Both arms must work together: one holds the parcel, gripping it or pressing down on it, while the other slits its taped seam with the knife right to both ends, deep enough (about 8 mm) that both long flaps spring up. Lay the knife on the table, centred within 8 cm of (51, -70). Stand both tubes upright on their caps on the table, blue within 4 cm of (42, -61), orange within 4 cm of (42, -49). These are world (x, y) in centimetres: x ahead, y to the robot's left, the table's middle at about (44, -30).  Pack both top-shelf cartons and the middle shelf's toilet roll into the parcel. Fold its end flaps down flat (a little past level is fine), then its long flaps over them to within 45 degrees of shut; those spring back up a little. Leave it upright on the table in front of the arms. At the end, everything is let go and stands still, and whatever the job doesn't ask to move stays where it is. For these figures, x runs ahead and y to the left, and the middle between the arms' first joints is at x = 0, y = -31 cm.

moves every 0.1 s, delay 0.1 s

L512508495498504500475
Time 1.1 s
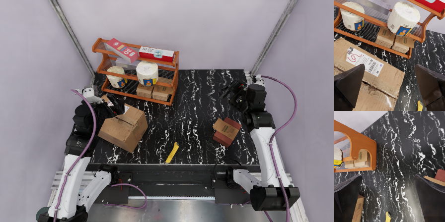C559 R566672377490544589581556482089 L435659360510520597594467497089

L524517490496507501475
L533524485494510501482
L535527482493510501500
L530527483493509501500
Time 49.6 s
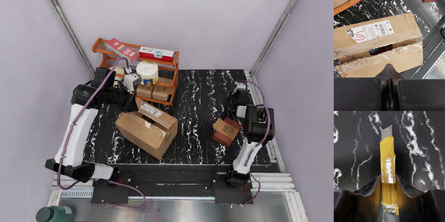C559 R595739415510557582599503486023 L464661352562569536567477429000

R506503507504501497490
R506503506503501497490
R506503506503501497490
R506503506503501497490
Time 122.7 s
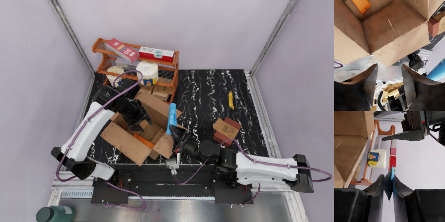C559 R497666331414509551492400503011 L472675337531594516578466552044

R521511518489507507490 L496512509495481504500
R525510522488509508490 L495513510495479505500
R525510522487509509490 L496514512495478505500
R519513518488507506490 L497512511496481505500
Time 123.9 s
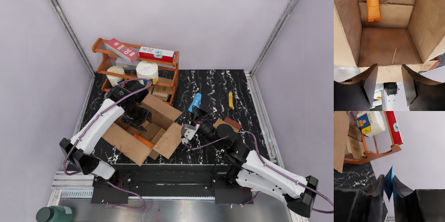C559 R521661353434500576531409527011 L469687342508599511545487588044

R518506516488507507490 L496512510500481506500
R523506521487510509490 L496509508501487504500
R523508521486510510490 L496504506502492503500
R528510526484512512490 L497500505502495502500
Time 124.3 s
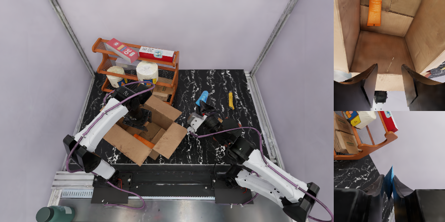C559 R529659359443500582545416531011 L469691344501600510532491594044

R532512530483515513490 L498499504502497501500
R530516529482514514490 L498498503502498501500
R529519528482513515490 L498498503
R530522527482513516490 L499498502
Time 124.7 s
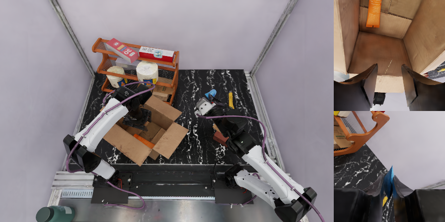C559 R540659369458503591562428531011 L468691345500599511529490595044

R530525527482513517490 L499498501
R528529525482513518490 L500498501
R527529524483513519490
R517524516487508514490
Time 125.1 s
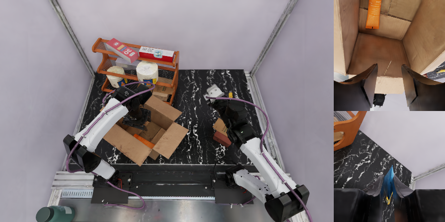C559 R551665378472512595577444530011 L468691345499599511529490595044

R517527515488508513490
R518528515488508514490
R515525514489507512490
R518529516489509513490
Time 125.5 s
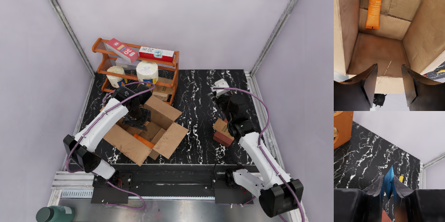C559 R558672384480519596587458526011 L468691345499599511529490595044

R517530516489509514490
R515526514491508512490
R518530516491509513490
R517531516492509514490
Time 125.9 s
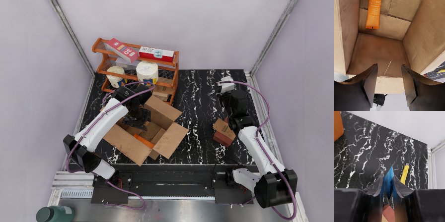C559 R564681389488528595594471521011 L468691345499599511529490595044

R515530515493508513490
R516536515492509513490
R515540514492508514490
R516543513491509514490
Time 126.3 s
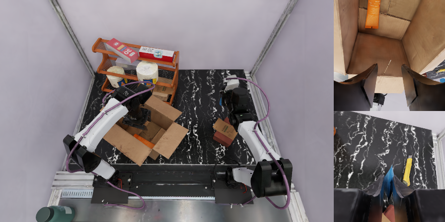C559 R569689394493534594598484513011 L468690345499599512529489595044

R514546510492507512490
R509544505493505509490
R505541502494503507490
R503535500495502506490
